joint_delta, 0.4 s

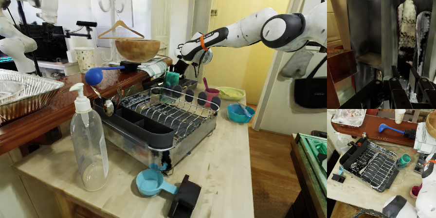R joints -35 65 10 -56 9 150 -119, 796 -424 51, 52 -8 -85, -83 17 -53, 18. Camera 391 614 380, 36 -82 -44, -91 -42 4

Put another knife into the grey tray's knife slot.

R513520489527490503504482
